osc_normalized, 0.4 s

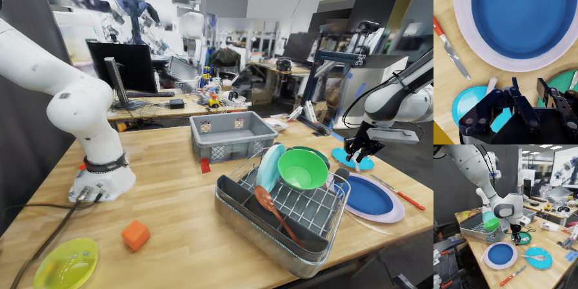R 563 -143 95, 1 1 -100, 42 91 1, 36. Camera 177 574 527, 80 -25 -55, -28 -96 3

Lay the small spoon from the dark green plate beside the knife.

[0.294, 0.223, -0.013, 0.000, 0.010, -0.207, 0.19]
